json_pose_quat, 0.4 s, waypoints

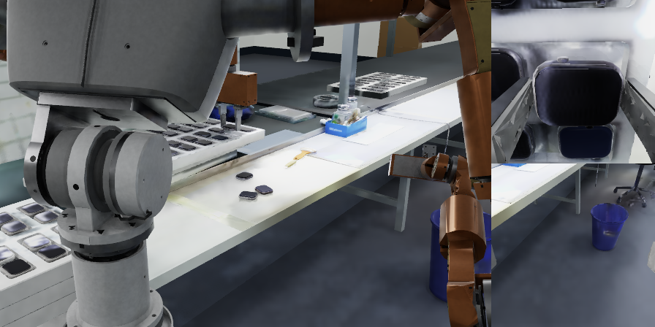R 420 -459 100, 93 -1 -37, -2 -100 -4, 84. L 594 49 128, 0 -1 -100, -42 -91 1, 45. Camera -713 -335 500, 91 24 -34, 25 -97 0
{"right": {"position": [0.420, -0.459, 0.100], "rotation": [0.008, -0.826, 0.019, -0.563], "gripper": 0.084}, "left": {"position": [0.594, 0.049, 0.128], "rotation": [0.004, 0.977, -0.214, 0.000], "gripper": 0.045}}

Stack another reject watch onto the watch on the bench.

{"right": {"rotation": [0.009, -0.826, 0.020, -0.563]}, "left": {"position": [0.543, 0.005, 0.143], "rotation": [0.010, 0.887, -0.461, -0.001], "gripper": 0.034}}
